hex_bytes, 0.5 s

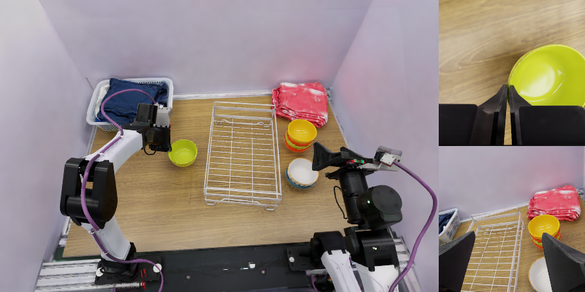R 302 555 369, -1 -15 99, 94 33 6, 84. L -194 803 535, 28 81 52, 96 -18 -22, 4. Camera 896, 0 83 56, 100 0 0

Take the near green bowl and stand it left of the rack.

80F8157F27E882D7DB0257ED7F282B8027FE804FFF
